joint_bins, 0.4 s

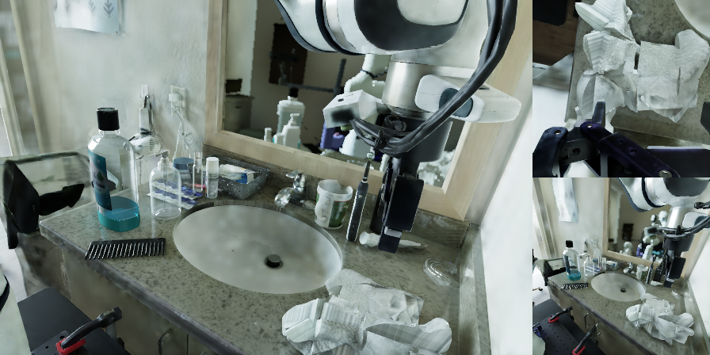R joints -19 -10 -21 -129 -5 120 38, 367 -327 209, 0 0 -100, 97 23 0, 87. Camera -37 -360 427, 80 45 -39, 52 -85 10

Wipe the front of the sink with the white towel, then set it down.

done
